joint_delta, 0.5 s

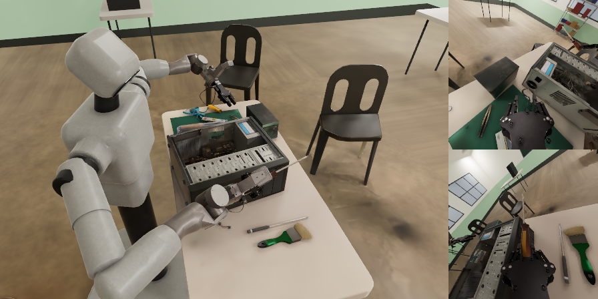R joints 71 52 -90 -111 110 6 -15, 478 10 197, 53 74 -40, 50 -66 -56, 25. L joints 65 64 -62 -78 -56 20 -69, 331 561 180, 68 -51 -53, -43 -86 27, 38. Camera 440 -727 959, -9 76 -64, 99 11 -1

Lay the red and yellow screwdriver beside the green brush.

R521533473518466559460475 L536524495585595409482499
